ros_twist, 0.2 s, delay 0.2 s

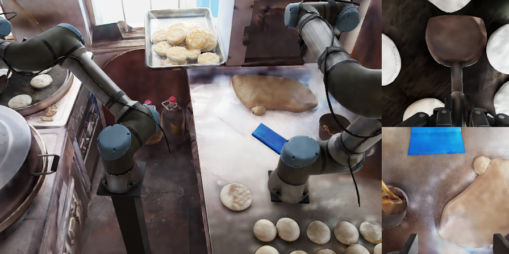R 384 -393 304, 4 4 -100, 72 69 6, 86. L 560 970 90, 9 -3 -100, 78 62 5, 17. Camera -788 1 1102, 70 5 -71, 7 -100 0

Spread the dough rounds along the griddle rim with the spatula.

right_twist: {linear: {x: 0.000, y: 0.000, z: 0.000}, angular: {x: 0.00, y: 0.00, z: 0.00}}
right_gripper: {position: 0.086}
left_twist: {linear: {x: -0.065, y: -0.150, z: -0.044}, angular: {x: 0.34, y: 0.23, z: -1.14}}
left_gripper: {position: 0.000}
